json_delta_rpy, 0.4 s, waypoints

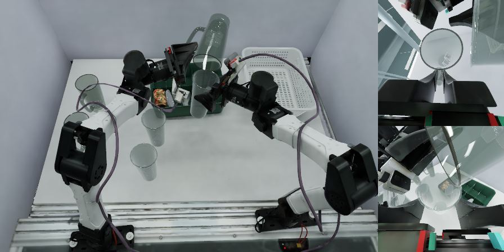R 365 -66 273, 64 76 -7, 75 -64 -14, 79. L 434 -40 381, 14 -98 17, 30 -12 -95, 13. Camera -181 50 928, 53 -7 -84, -12 -99 1

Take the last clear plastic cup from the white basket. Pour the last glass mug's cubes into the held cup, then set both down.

{"right": {"position": {"x": 0.0, "y": -0.1, "z": 0.1}, "rotation": {"roll": 0.0, "pitch": 0.0, "yaw": 0.1}, "grip": 0.88}, "left": {"position": {"x": -8.7, "y": -2.7, "z": 3.7}, "rotation": {"roll": 1.9, "pitch": -11.6, "yaw": -0.4}, "grip": 0.01}}
